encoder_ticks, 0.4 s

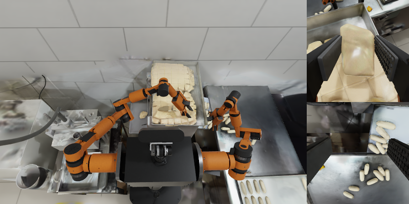R joints 143 -54 -103 -115 73 145 -41, 311 -388 353, 4 2 -100, 100 1 4, 72. L joints -148 -115 154 -79 -63 83 21, 339 -223 484, -21 -58 -79, -94 35 -1, 45. Camera -148 37 1492, 50 -2 -87, -2 -100 1
3680,1429,876,735,2880,3703,1576,72,365,735,3796,1146,1333,2998,2291,45

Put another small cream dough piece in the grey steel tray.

3678,1433,879,734,2882,3702,1573,72,369,742,3716,1120,1428,3081,2298,43
